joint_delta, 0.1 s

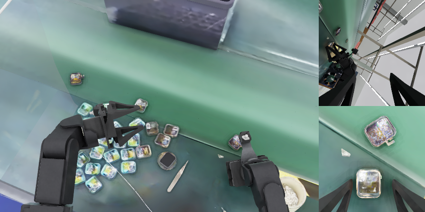R joints -37 7 36 -60 -26 7 63, 556 -58 13, 36 23 -90, 55 -84 0, 64. L joints 20 -14 17 85 112 49 -61, 512 238 184, 63 -78 -2, 43 32 84, 56. Camera 108 7 1054, 46 19 -87, 39 -92 0

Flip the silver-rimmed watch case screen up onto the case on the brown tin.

R500500500500501500500462 L500500500500500500500501
